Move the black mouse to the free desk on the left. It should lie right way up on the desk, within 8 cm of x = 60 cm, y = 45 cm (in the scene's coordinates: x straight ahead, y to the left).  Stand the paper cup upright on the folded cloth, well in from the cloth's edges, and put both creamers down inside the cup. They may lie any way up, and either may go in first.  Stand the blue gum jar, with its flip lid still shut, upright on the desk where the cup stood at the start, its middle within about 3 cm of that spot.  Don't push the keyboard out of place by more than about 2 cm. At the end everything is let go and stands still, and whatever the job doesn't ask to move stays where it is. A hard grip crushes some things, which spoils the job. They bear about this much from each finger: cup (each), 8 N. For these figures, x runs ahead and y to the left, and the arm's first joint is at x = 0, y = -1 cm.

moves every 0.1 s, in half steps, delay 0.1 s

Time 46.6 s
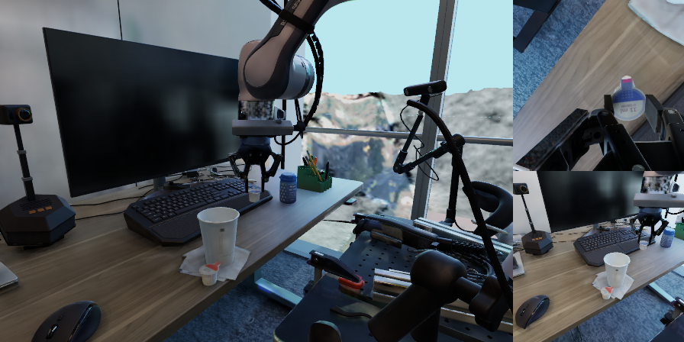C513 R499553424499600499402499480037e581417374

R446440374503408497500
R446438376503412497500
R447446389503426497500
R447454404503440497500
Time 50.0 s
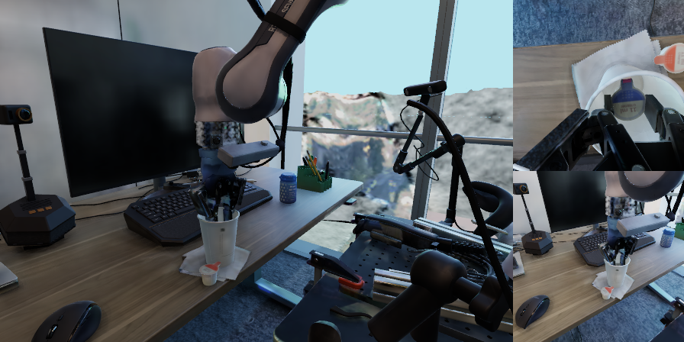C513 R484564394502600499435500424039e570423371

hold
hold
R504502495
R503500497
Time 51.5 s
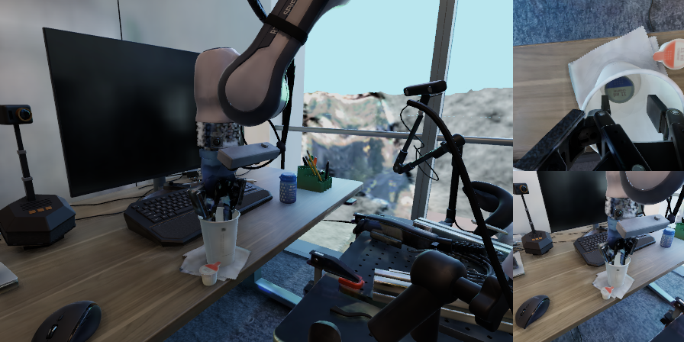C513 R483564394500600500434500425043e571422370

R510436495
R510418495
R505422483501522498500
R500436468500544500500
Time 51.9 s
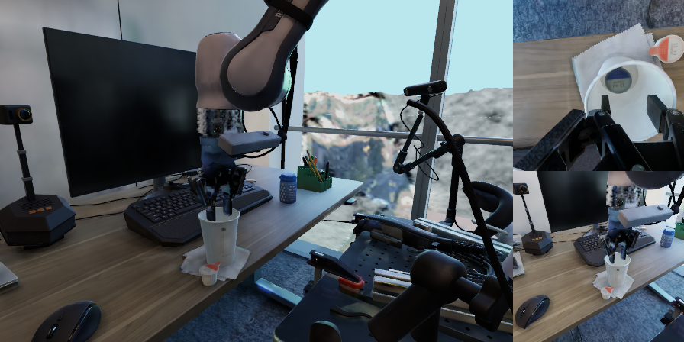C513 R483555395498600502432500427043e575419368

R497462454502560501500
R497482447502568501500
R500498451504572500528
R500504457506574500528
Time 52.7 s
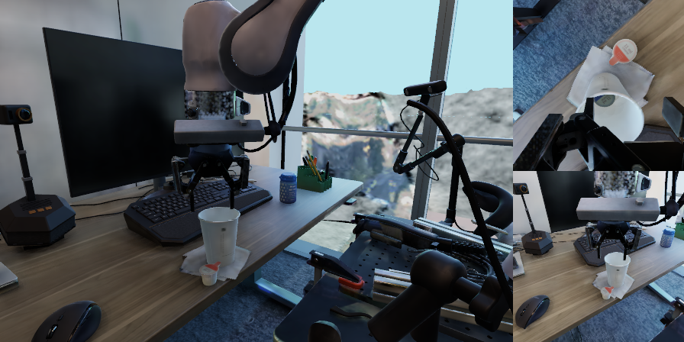C513 R481550381498600508401499488070e576415358

R494518472510576495500
R489524472511576494500
R484538474511578494500
R476552478512578492500
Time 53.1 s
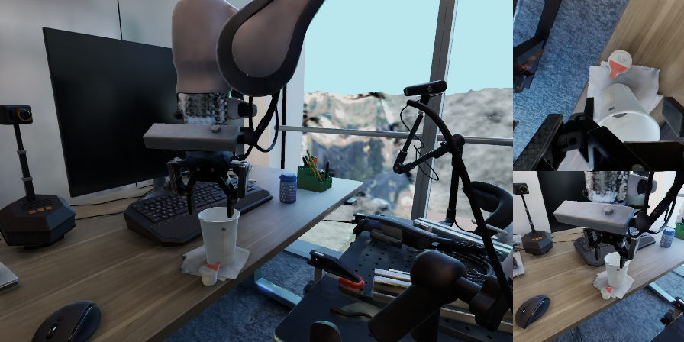C513 R482551376502599512404498527071e574417354

R477578489510560491500
R477600498507540492500
R486602503505522493500
R491594505502512494500
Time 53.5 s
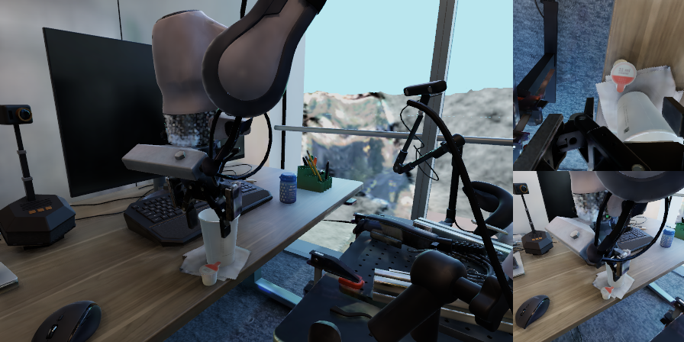C513 R482561373508599515414499550071e568421351

R488566504
R484540502
R481520499
R481512499
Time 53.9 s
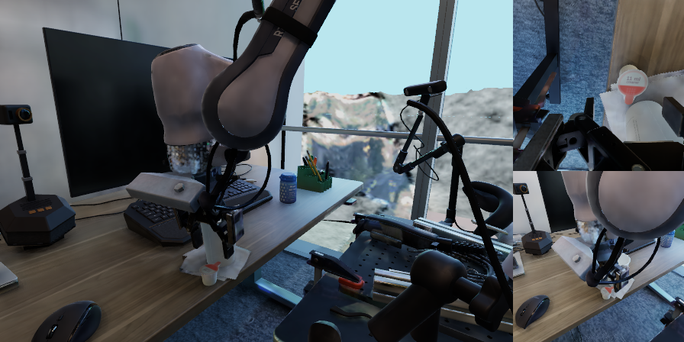C513 R482568374509598515415500552070e564425351

R484510498
R493512497
R499510497
R503506499
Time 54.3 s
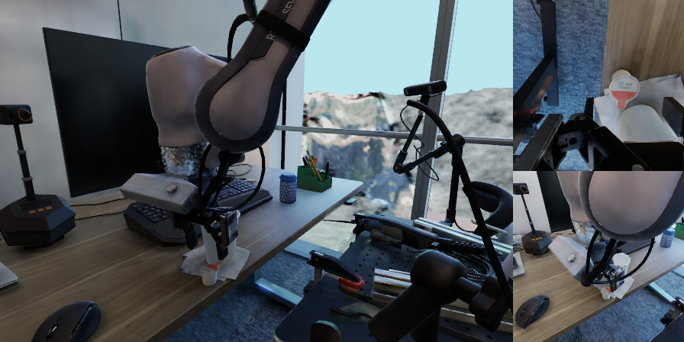C513 R480569374509598515415499553070e562427351

hold
R504498501
R504496501
R504496500
R504496500
R504496500
R503496499
R503496499
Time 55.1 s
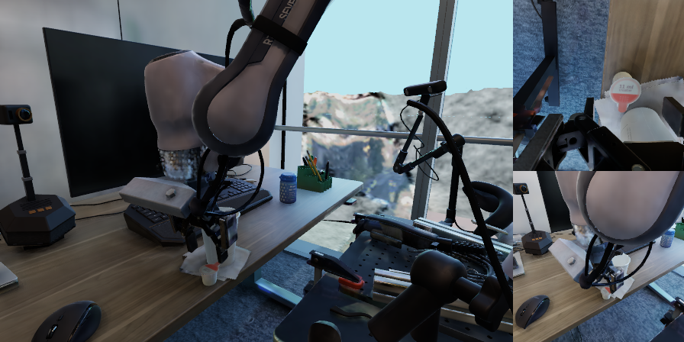C513 R480570374509598515415500553070e562427351

R503496499
R499512502
R499528504500496500500
R498538506
R500546506
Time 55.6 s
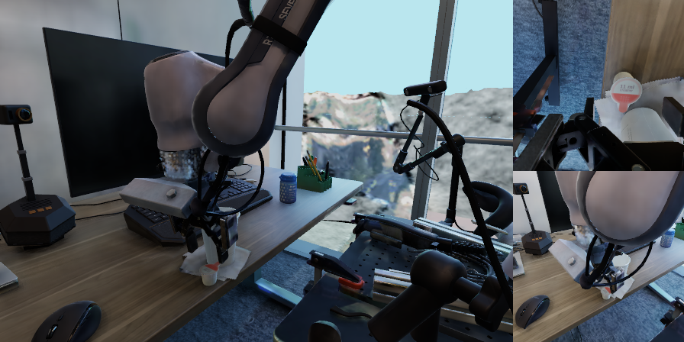C513 R481571374510598515415501552070e561428351

R498548506
R495548507
R491536505
R489526506
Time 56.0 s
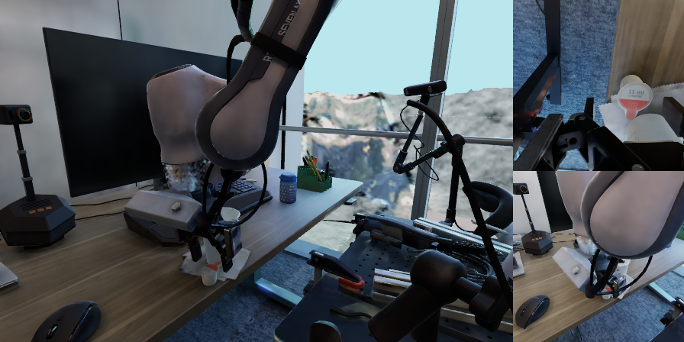C513 R482576374511598515415502552070e560430350

R487518506
R487512506
R488512504
R488512504
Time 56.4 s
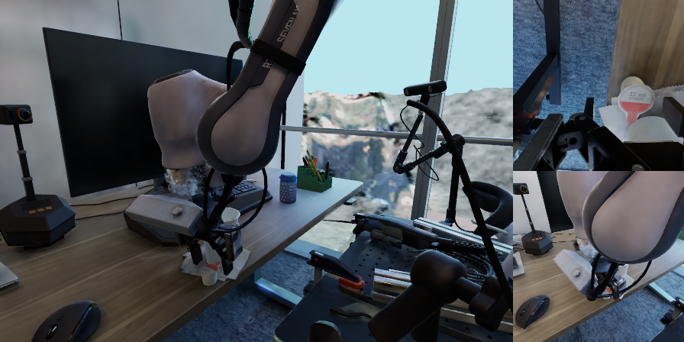C513 R482576375511598515414501552070e559431351

R490512503
R495510502
R497508503
hold
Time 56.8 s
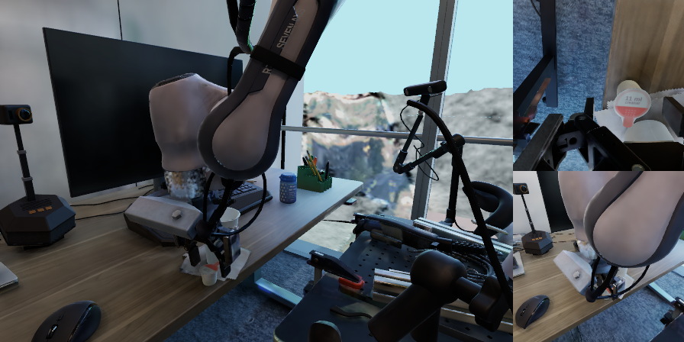C513 R481578375509598515414500552070e558431351

hold
hold
R499496497
R501498496
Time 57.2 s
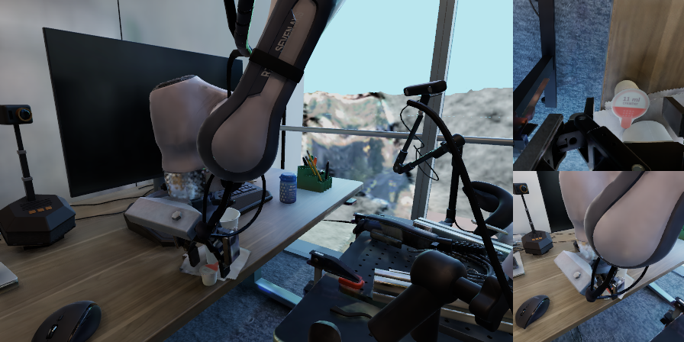C513 R480578375509598515414500551070e558432351

R501498496
R503498497
R503498497
R503498497
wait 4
R504498500500500500467
R503498499500500500467
R503498499500500500470
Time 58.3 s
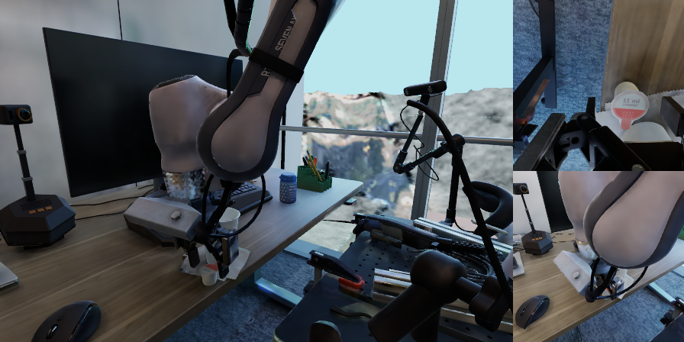C513 R480578375509598515414500551058e558432351

R503498499500500500479
R503498499500500500489
R504498500
R504498500
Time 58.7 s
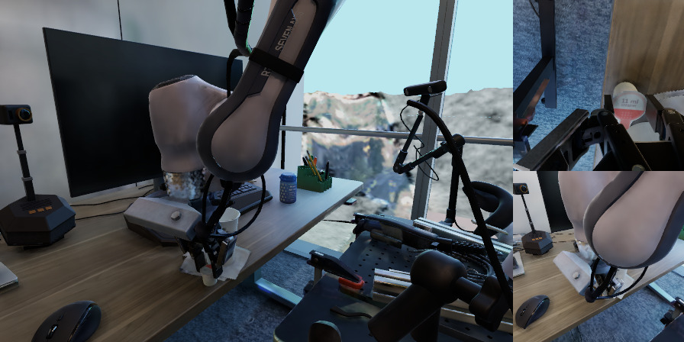C513 R480578375509598515414500551037e558432351

R504498500
R503484493
R500472485
R495446479
R493426474
R498398478
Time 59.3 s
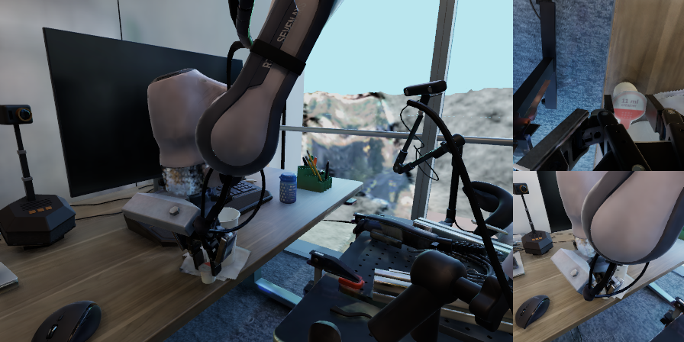C513 R479574373508599515414500551037e561429351

R500376483
R503374493498480499500
R504378500497458501500
R507398509495438502500
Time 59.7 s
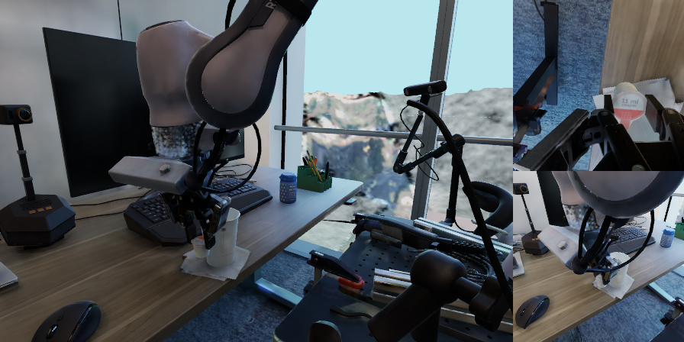C513 R477556371507599514410500544037e568422351

R511416517493428502500
R513436527494424500500
R512448535494422500500
R510466540494424500500
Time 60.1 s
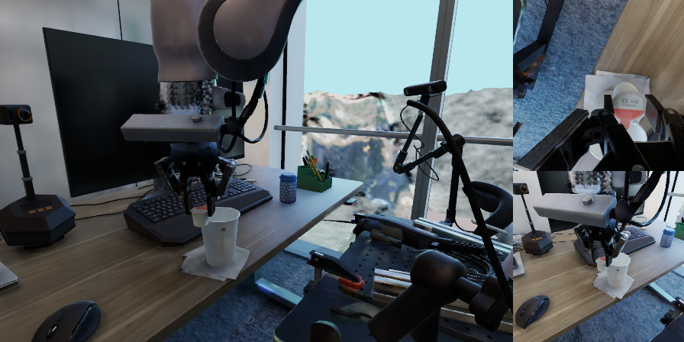C513 R478545373501599511400500509037e576415354

R509478544494426500500
R506492545491426501500
R504500545491428501500
R504508545489428500500
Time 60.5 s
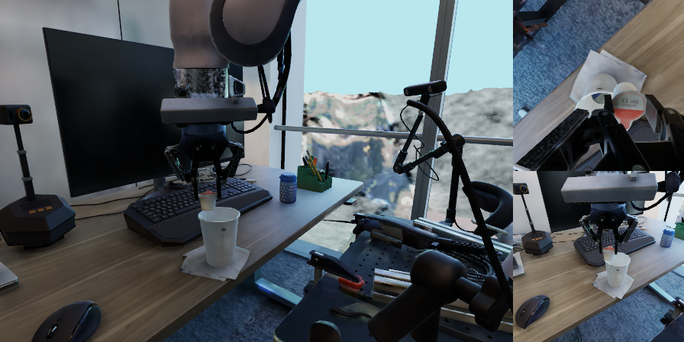C513 R481542381500600507404502471037e580413358

R506510545489430500500
R504514549490430498500
R505516553492432499500
R503518548494444500500
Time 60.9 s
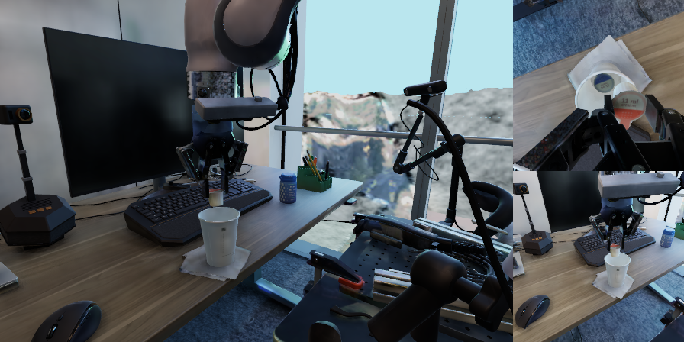C513 R483543388500600503421502439037e581413362

R502520544494454500500
R496518526496472500500
R491516512496484500500
R485512500497492501500
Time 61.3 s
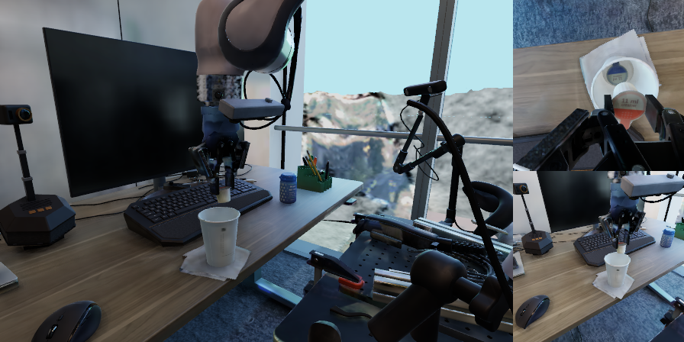C513 R486544394500600501433501425037e581413364

R484512496
R484510498
R485510500
R484510502
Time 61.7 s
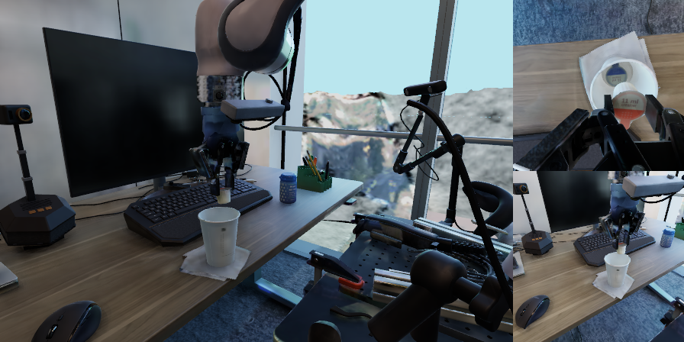C513 R486544393501600500435500424037e581414365

R485508505
R485504505
R490502505
R495500502
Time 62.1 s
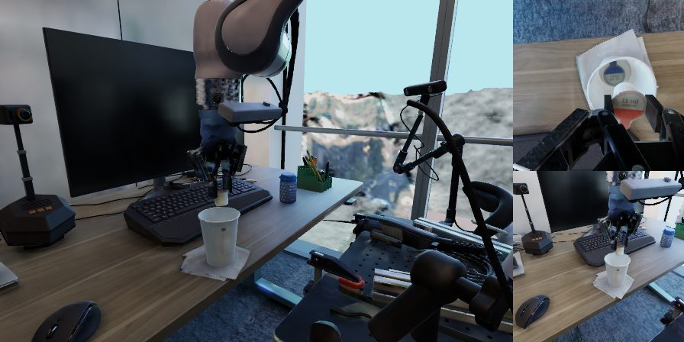C513 R484545394500600500435500424037e580415365

hold
hold
hold
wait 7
R499514502
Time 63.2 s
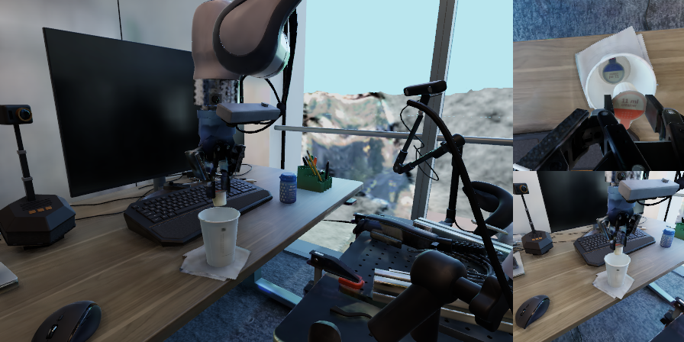C513 R483545394500600500435500424037e579415365

R496532505
R498552506
R499572504
R499580502
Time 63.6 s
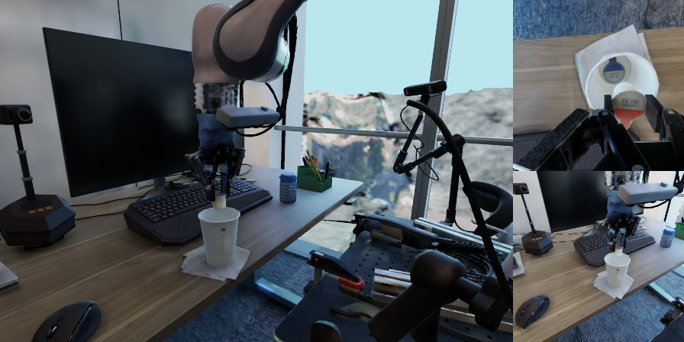C513 R483549394499600500435500424037e577417366

R502580501
R502566501
R502552501
R504540500
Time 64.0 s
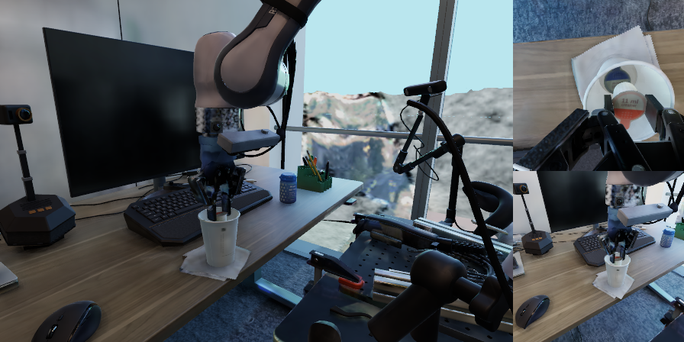C513 R483560394500600499434499425037e572420368

R504534500
R504524500
R504518500
R502510501
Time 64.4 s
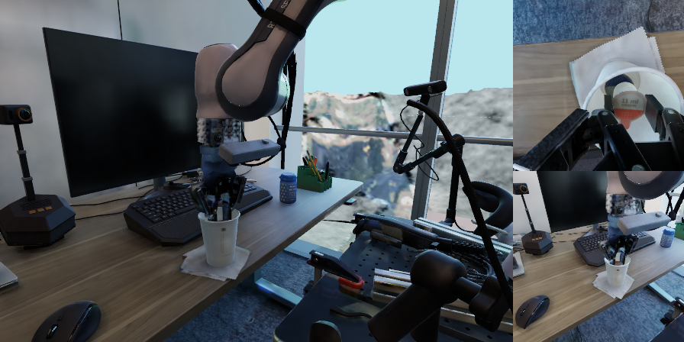C513 R484563394500600499434499425037e571422368

R502508501
R502506501501500498505
R502506501501500498505
R502506501
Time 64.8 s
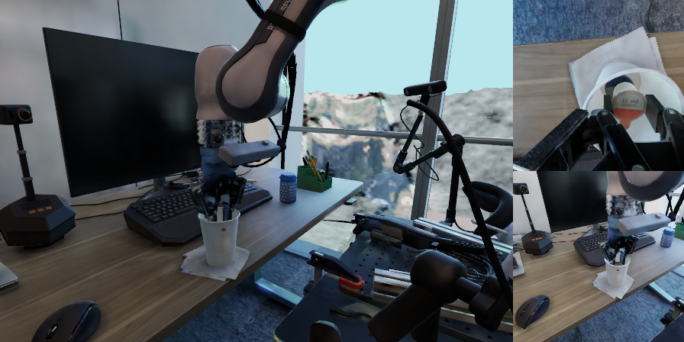C513 R484563394500600499434499424042e570422369

R502504501
hold
hold
hold
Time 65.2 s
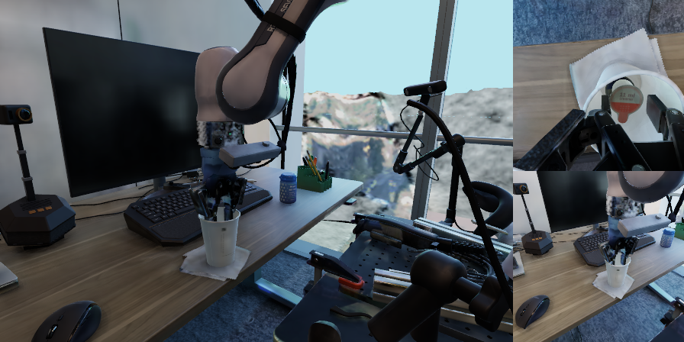C513 R484564394500600499435500424042e570422369

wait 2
R504484500
R510466497
R512434496
R514402497
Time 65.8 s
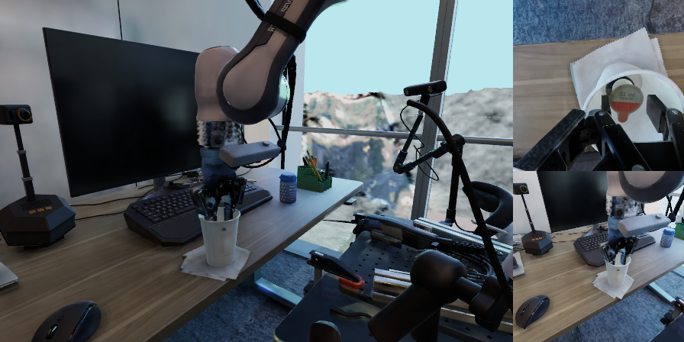C513 R484563394500600500435500424042e572421368

R515380495
R513370494
R509388493498502499540
R506410491498502499540
